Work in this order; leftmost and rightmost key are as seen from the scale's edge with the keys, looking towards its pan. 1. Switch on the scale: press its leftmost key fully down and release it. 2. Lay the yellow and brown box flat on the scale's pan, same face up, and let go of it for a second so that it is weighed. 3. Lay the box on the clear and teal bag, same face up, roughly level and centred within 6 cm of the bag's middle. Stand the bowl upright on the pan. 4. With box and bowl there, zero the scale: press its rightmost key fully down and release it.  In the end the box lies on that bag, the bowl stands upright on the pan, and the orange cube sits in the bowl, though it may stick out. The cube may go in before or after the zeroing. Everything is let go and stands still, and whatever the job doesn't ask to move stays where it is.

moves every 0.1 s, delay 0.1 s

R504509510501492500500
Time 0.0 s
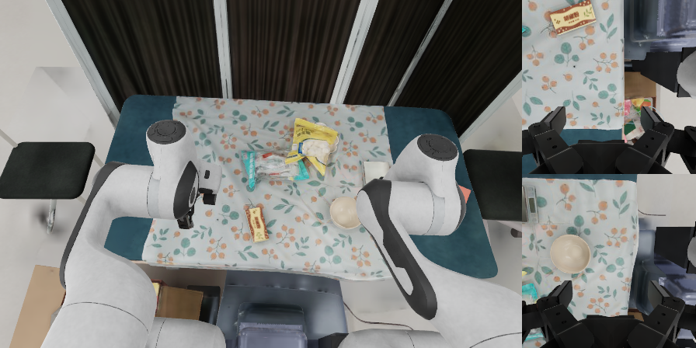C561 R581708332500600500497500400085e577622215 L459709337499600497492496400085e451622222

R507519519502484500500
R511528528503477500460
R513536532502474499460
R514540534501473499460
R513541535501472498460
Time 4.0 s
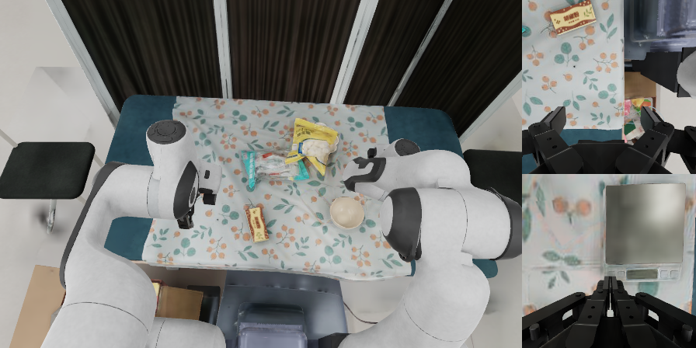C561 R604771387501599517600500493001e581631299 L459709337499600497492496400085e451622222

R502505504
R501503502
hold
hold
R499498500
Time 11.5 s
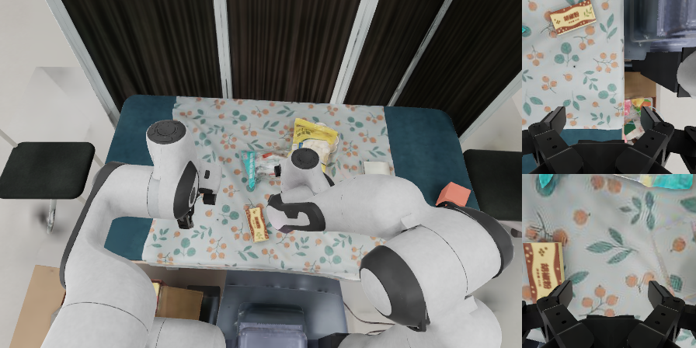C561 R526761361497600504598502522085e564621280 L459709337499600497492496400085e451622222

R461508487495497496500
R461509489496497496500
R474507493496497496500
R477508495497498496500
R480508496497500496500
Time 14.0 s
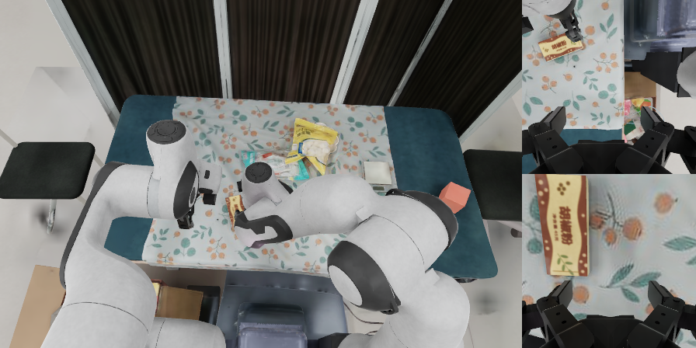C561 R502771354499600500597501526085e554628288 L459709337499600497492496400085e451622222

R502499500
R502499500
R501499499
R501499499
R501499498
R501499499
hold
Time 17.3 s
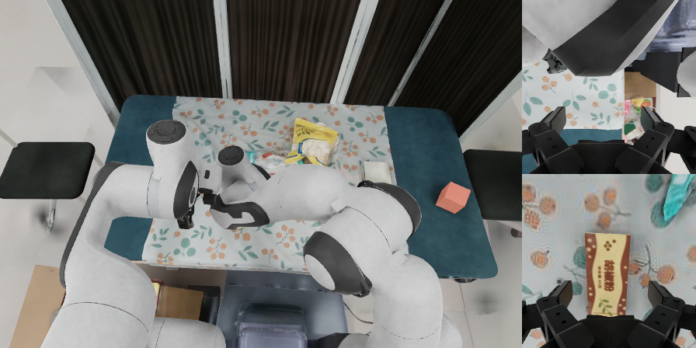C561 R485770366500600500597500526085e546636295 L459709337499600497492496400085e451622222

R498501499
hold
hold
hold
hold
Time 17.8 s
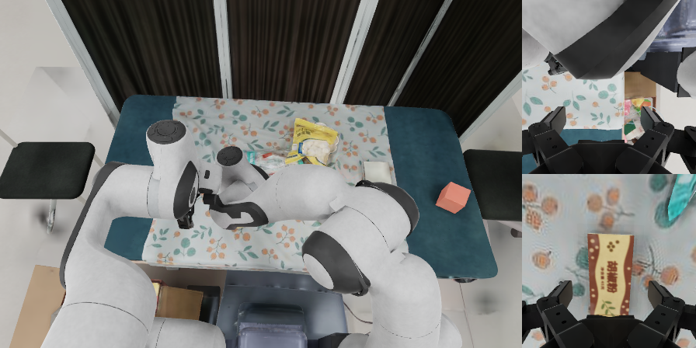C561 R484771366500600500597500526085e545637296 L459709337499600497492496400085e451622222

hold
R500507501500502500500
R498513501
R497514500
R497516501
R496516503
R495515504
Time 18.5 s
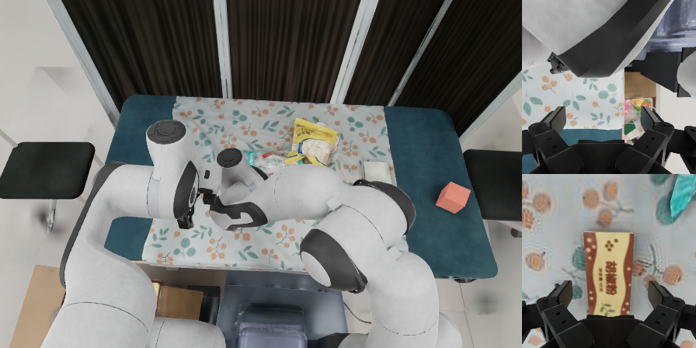C561 R485774365501600498597499524085e545639297 L459709337499600497492496400085e451622222

R495514504
R495513504
R496512504502501502500
R496509503502501502500
R496506503503501502500
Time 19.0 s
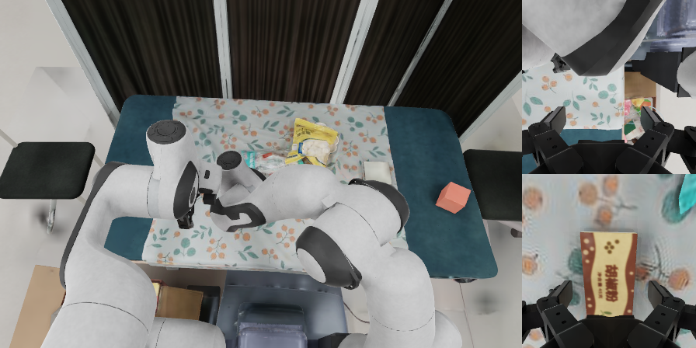C561 R485778365502600497597499524085e544641299 L459709337499600497492496400085e451622222

R497503503503500502500
R497501503503500502500
R498501502502500502460
R498501501502500502460
R498501501502500502460
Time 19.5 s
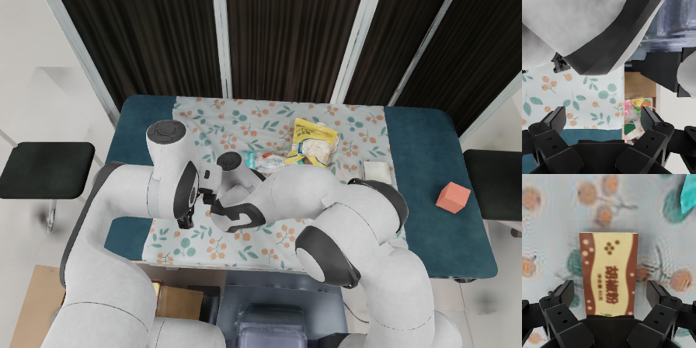C561 R485779365502600498597499524072e543641299 L459709337499600497492496400085e451622222

R498501501502500502460
R498501501502500502460
R498501501502500502460
R499501501502500502460
R500501500502500501460
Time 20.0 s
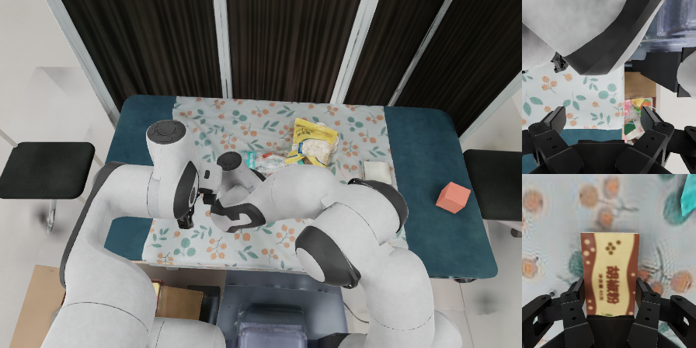C561 R484778366501600498597499524053e543641299 L459709337499600497492496400085e451622222

hold
hold
hold
R503483500501499500490
R505465501
R515454503501497500490
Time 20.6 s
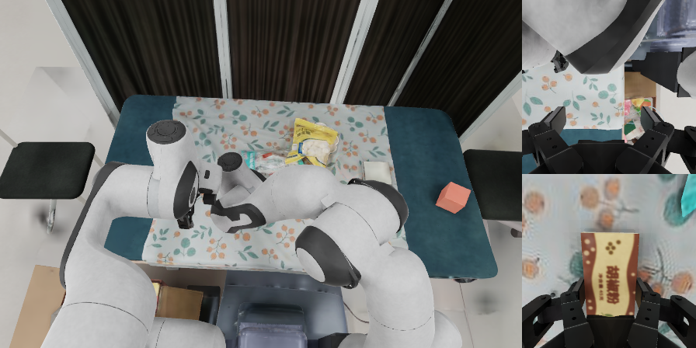C561 R484777366500600500597500524053e545639298 L459709337499600497492496400085e451622222

R526448505500497500490
R540453504498496499490
R548461503497495498490
R551471501497495498490
R551478500496495499490
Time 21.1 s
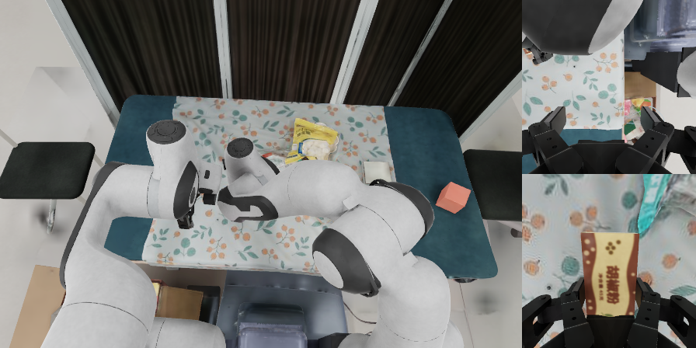C561 R494763373500600503597500526053e551633294 L459709337499600497492496400085e451622222

R550484499496495499490
R549486500496495499490
R549488500496495499490
R548488501496495500490
R548489502496495500490
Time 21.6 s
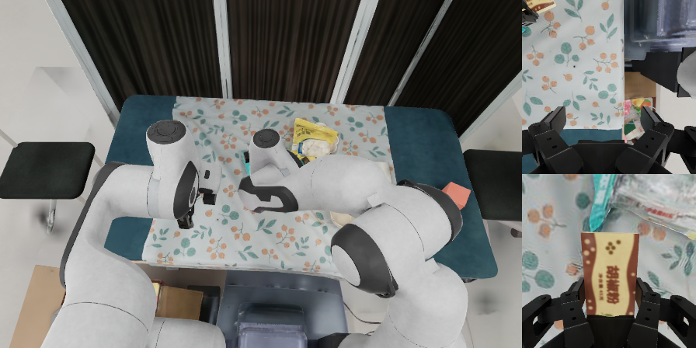C561 R512761377500600502596499530053e558629293 L459709337499600497492496400085e451622222

R548489502497495500490
R548489503497495500490
R548489503497495500490
R547489503497495500490
R547490503497495500490
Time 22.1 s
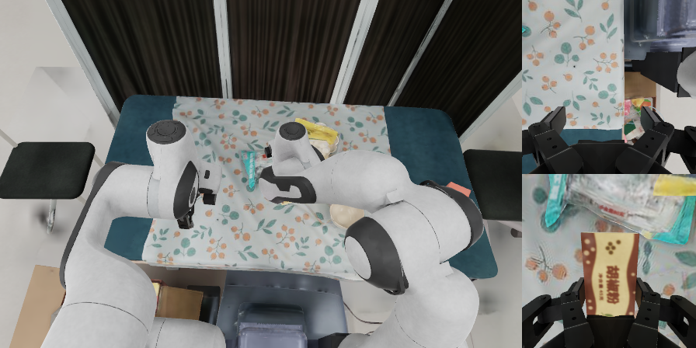C561 R529760381501600502594499533053e564628293 L459709337499600497492496400085e451622222

R547490503497496500490
R546490503497496501490
R546490503497495501490
R546490503497495501490
R545490503497495501490
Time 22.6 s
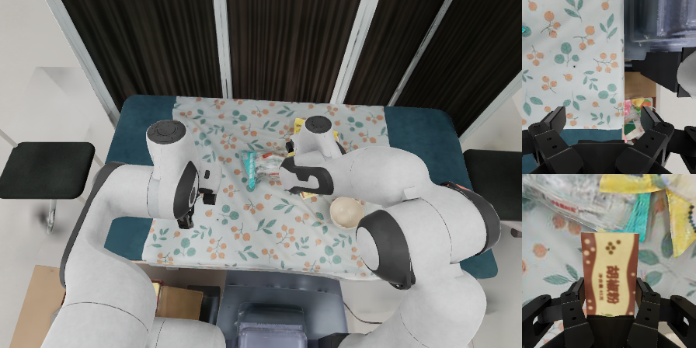C561 R546759386501600502593498537053e569627293 L459709337499600497492496400085e451622222

R545490503497495501490
R544490504497495501490
R544490505497495501490
R543489506497496501490
R543489508497496501490
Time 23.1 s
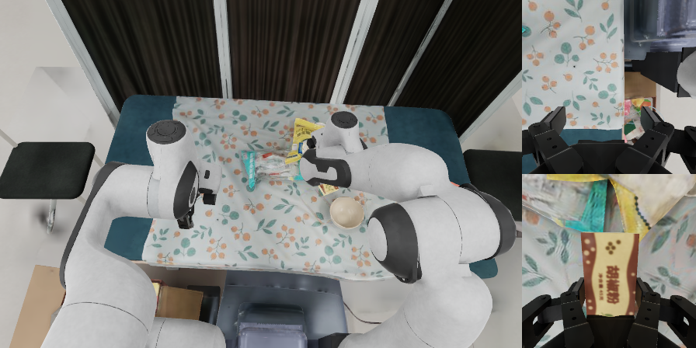C561 R564759390502600502592498540053e574627294 L459709337499600497492496400085e451622222

R542489509496495501490
R542490510496495501490
R542492511496495501490
R542494512496495502490
R542496512496495502490
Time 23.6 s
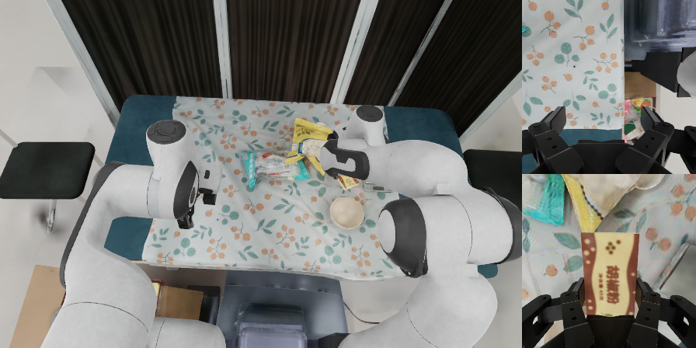C561 R581756394502600502590497544053e579628295 L459709337499600497492496400085e451622222

R542498513496495502490
R541499514496496502490
R541499514496496502490
R541501515496495502490
R541503515496495502490
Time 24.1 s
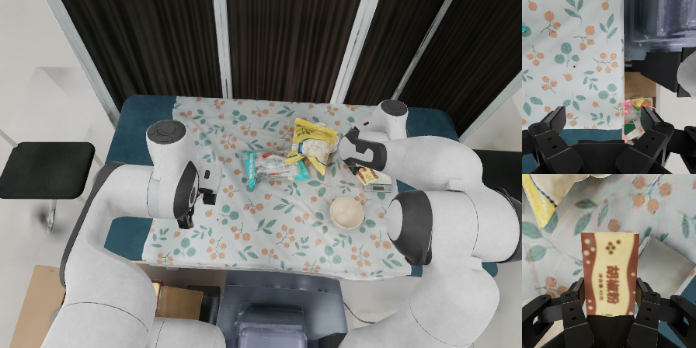C561 R598756398503600502588496547053e584630298 L459709337499600497492496400085e451622222

R540507515496495502490
R539512515496495502490
R526510511496496503490
R520514510496497503490
R515516508496498503490
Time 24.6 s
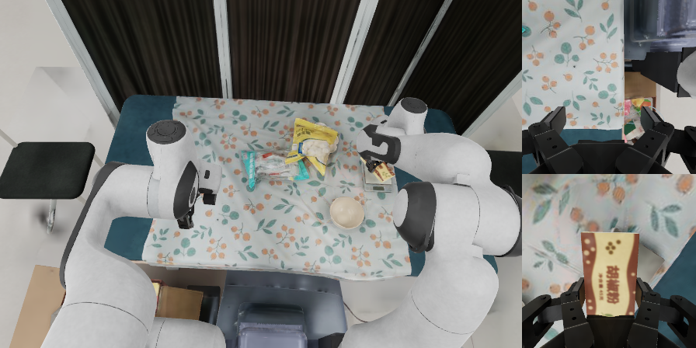C561 R612760402503600501587497549053e589635303 L459709337499600497492496400085e451622222

R514517508497498503490
R510512506497498502490
R507512505498498502490
R504511505498498502490
R502510505499498502490
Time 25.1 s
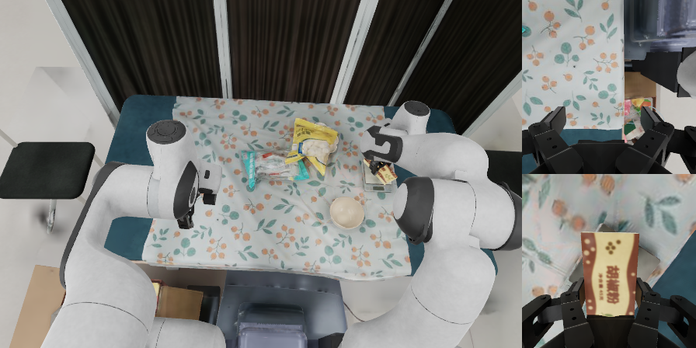C561 R615766403503600499587498549053e591639307 L459709337499600497492496400085e451622222

R503509505499498502490
R503509506
R503508506
R503508506
R503508506
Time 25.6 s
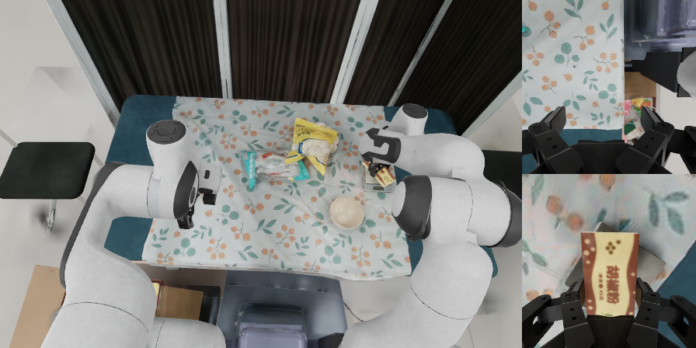C561 R616770402502600498587499549053e592641309 L459709337499600497492496400085e451622222

R503505506
R503502506
R502499506
R502498506
R501498504
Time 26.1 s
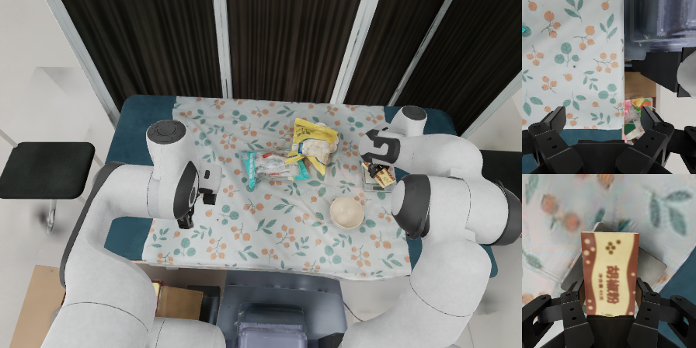C561 R616771403502600499587499550053e592642310 L459709337499600497492496400085e451622222

R501499502
hold
hold
R499500498
R499500497
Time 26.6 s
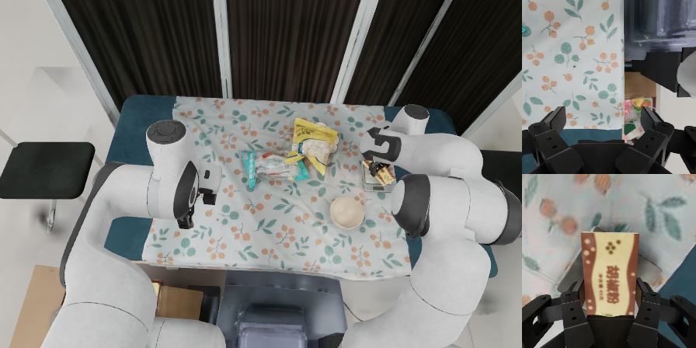C561 R617771404501600500586499551053e592642310 L459709337499600497492496400085e451622222

R499499498
R499499498
hold
hold
hold
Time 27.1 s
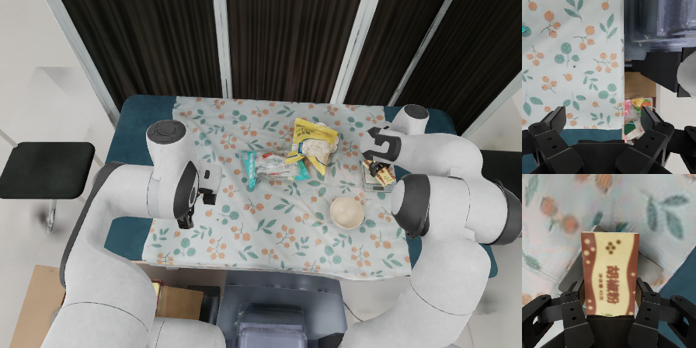C561 R617771404501600499586500551053e592643310 L459709337499600497492496400085e451622222

R500502500
R500505501
R500505501
R500507501
R500508502
R500506502
R501505503
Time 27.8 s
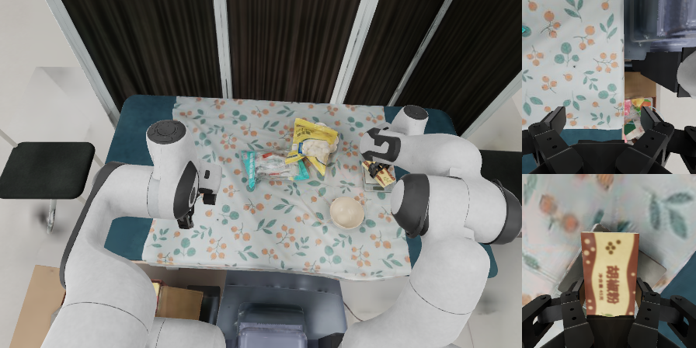C561 R617773404500600498586501551053e592643311 L459709337499600497492496400085e451622222

R501503503
R501503503
R500503503501500500533
R500502503501500500533
R500502502501500500533
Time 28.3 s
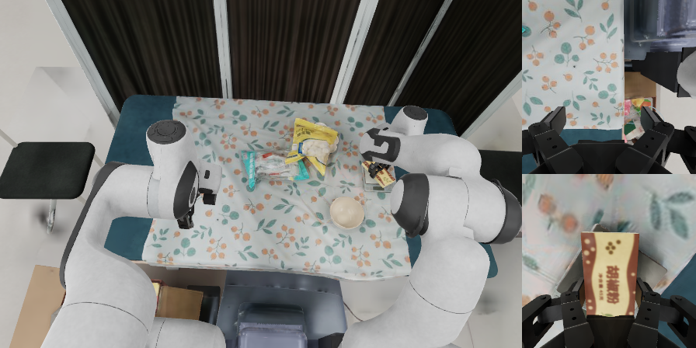C561 R617773404500600498586501551060e592643311 L459709337499600497492496400085e451622222

R500502502501500500525
R500501502501500500516
R500501502501500500507
hold
hold
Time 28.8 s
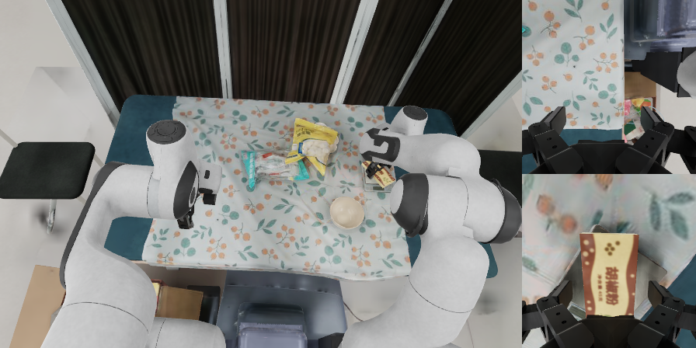C561 R617774404500600498586501551085e592644311 L459709337499600497492496400085e451622222

hold
hold
hold
hold
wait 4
R500500499500500500460
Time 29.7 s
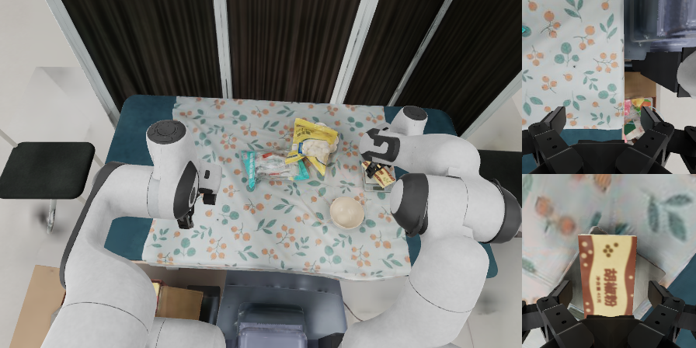C561 R617774405501600498586500551085e593644311 L459709337499600497492496400085e451622222

R500500499500500500460
R500500499500500500460
R500500499500500500460
R500501499500500500460
R500501499500500500460
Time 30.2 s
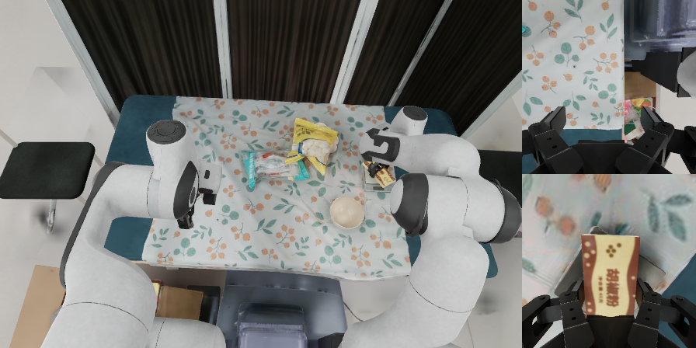C561 R617774405501600499586500551053e592644311 L459709337499600497492496400085e451622222

R500501499500500500460
R500501499500500500460
R499482499500499499490
R497464499500498499490
R491447499500497498490
R484433497499496497490
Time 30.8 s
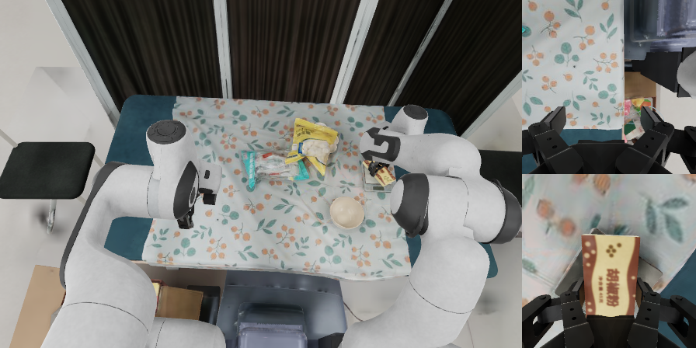C561 R616770406501600501586499551053e592642310 L459709337499600497492496400085e451622222

R474434493497496497490
R467441490496496497490
R461455488495497496490
R459467487495498496490
R457478487495499495490
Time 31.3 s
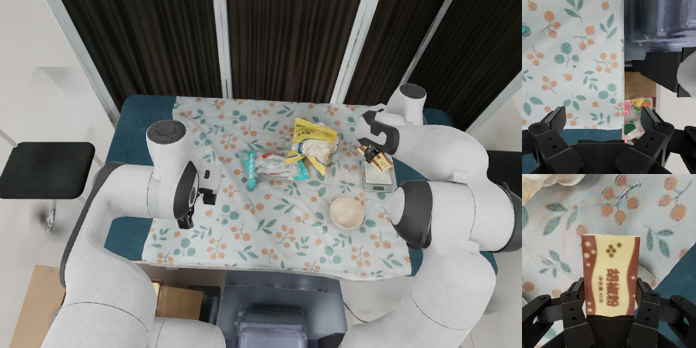C561 R604751408502600501582498557053e587635304 L459709337499600497492496400085e451622222

R456484488496499495490
R456488488496499495490
R457490489496499495490
R458491489496499495490
R459492490496500494490
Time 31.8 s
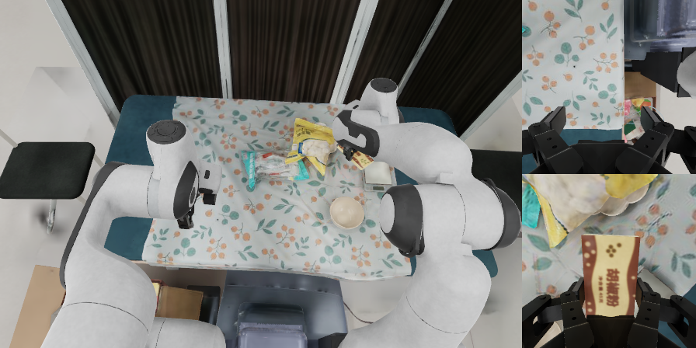C561 R585750409504600499579497561053e581634303 L459709337499600497492496400085e451622222

R459492491496500494490
R459492492496499494490
R459493494496499494490
R459493497497499494490
R460494499497500494490
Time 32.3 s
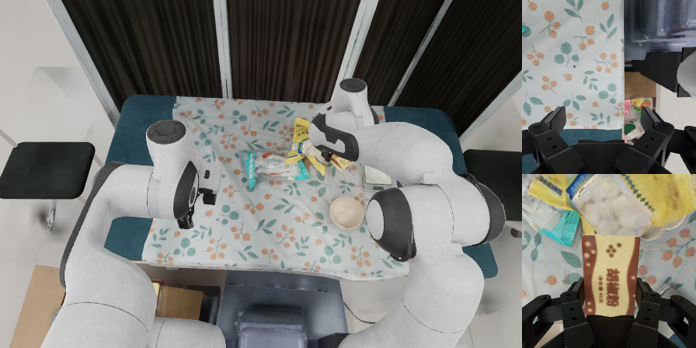C561 R567750407506600498577497564053e575634303 L459709337499600497492496400085e451622222

R459495501497500494490
R459497503497500494490
R459498504497499494490
R459498504497499494490
R459498505497500493490
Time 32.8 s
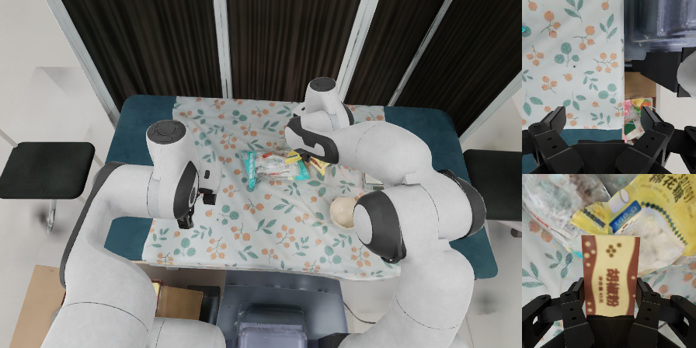C561 R548750407508600497574496567053e570636305 L459709337499600497492496400085e451622222

R459498505497500493490
R459499506497500493490
R459501506497500493490
R460503507497500493490
R461508507498500493490
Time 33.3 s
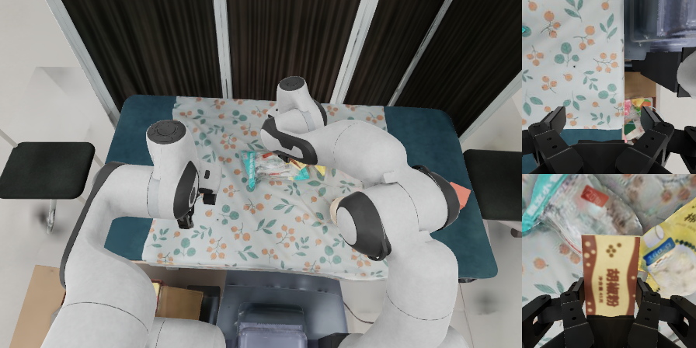C561 R531752408511599495571496570053e563641308 L459709337499600497492496400085e451622222

R462512507498499494490
R476509507498500494490
R482512507499501494490
R487513507499502495490
R488514507499503495490
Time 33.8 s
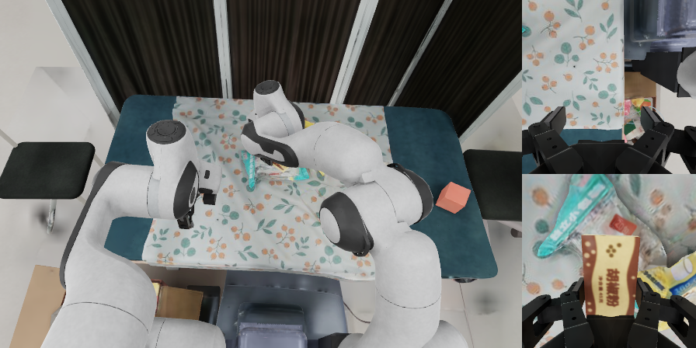C561 R518758409513599494569496572053e557648313 L459709337499600497492496400085e451622222

R492509506500503495490
R495508506500503495490
R499507505500502495490
R500506505500502495490
R501506505501502495490
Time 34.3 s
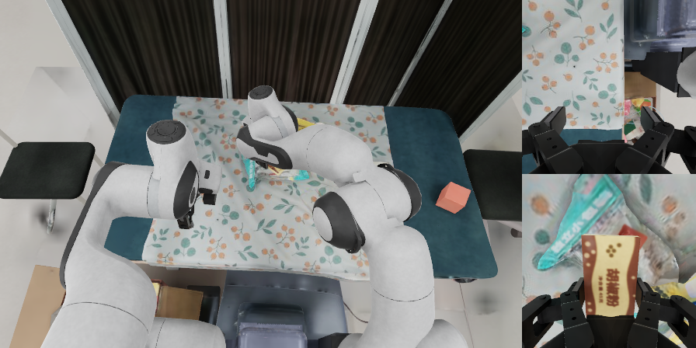C561 R516764409513599492569496572053e556652315 L459709337499600497492496400085e451622222

R501505505501502496490
R500504506501502496490
R499504507502502496490
R499504507502502496490
R499502507502502496490
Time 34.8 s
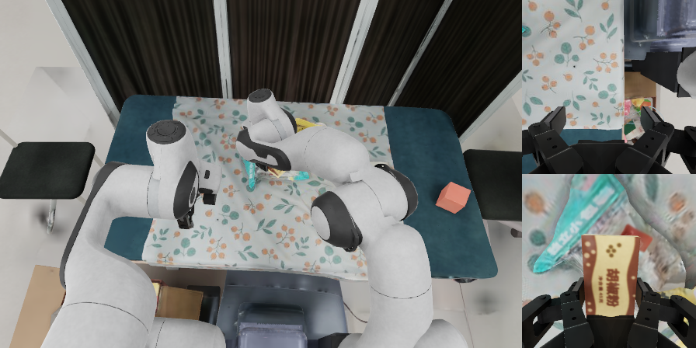C561 R516768408514599491569497572053e555654316 L459709337499600497492496400085e451622222

R499499507502502497490
R500497508503502497490
R500495508503502497490
R500495508503502497490
R501495507502502497490
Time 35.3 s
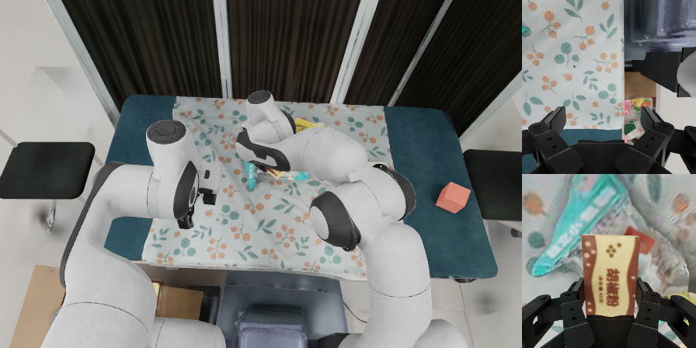C561 R515768409514599492570496572053e555655317 L459709337499600497492496400085e451622222

R500496506502502497490
R500498503
hold
R502500499
R503499498
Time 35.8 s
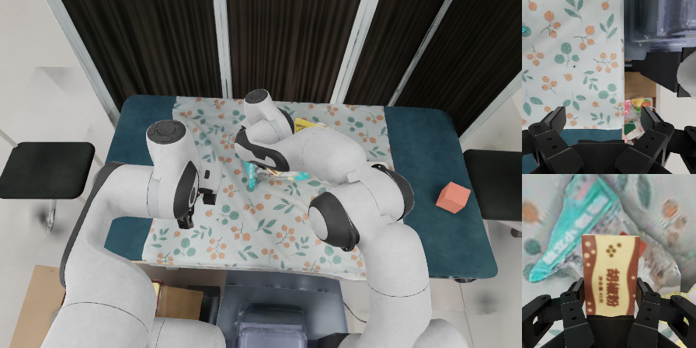C561 R515768411516599494571493570053e554656317 L459709337499600497492496400085e451622222

R503499498
R502498499
R502499499
hold
hold
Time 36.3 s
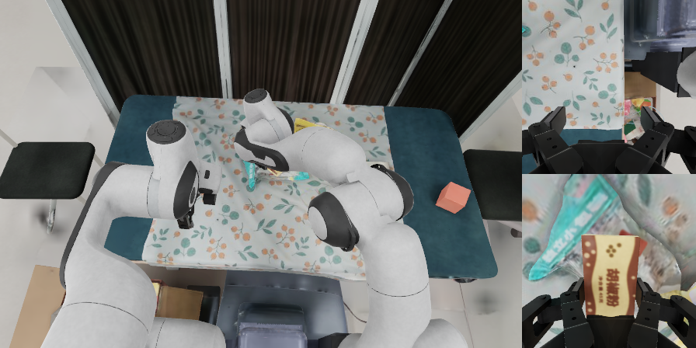C561 R515768410517598493571493570053e554656317 L459709337499600497492496400085e451622222

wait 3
R497503501
R495507502
R494510503
R495511504
R497509504
R498506504
